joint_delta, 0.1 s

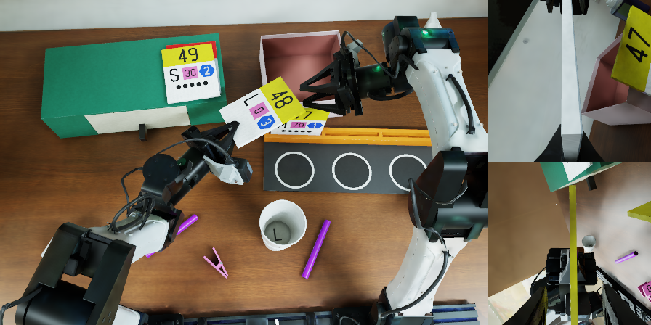R joints -2 121 110 -82 -68 14, 409 -106 235, 2 93 -37, -29 -35 -89, 35. L joints -22 94 28 67 24 66, 368 34 194, 72 -70 1, -31 -32 -89, 5. Camera 26 38 897, 35 -2 -93, -4 -100 1

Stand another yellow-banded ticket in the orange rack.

R502503502498501506501 L500500500499500500495
